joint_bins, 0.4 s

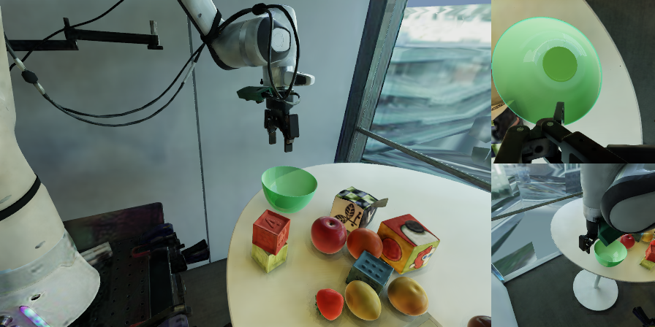R joints 18 14 3 -119 -13 130 30, 546 173 143, 0 -17 -99, -1 99 -17, 87. Camera 226 -362 429, 33 81 -48, 93 -36 2

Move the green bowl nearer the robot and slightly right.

128 130 128 121 126 136 130 139
